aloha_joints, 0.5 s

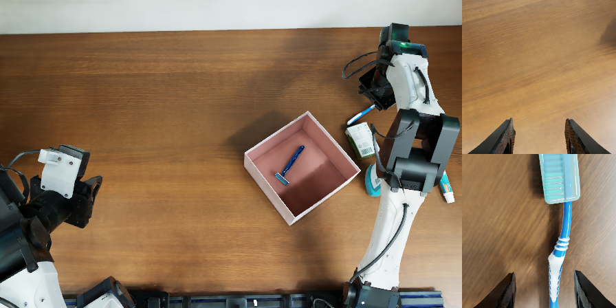R joints -11 141 120 -58 8 46, 508 -374 29, 16 -18 -97, -83 -55 -3, 39. L joints 31 48 55 -62 35 40, 224 272 250, 70 -24 -68, -32 -95 0, 35. Camera -1 7 920, 37 0 -93, -1 -100 -1
[0.547, 0.834, 0.958, -1.076, 0.610, 0.706, 0.36, -0.195, 2.467, 2.093, -1.020, 0.147, 0.799, 0.40]

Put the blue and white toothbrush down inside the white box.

[0.547, 0.834, 0.958, -1.076, 0.610, 0.706, 0.36, -0.202, 2.472, 2.060, -1.007, 0.141, 0.793, 0.40]
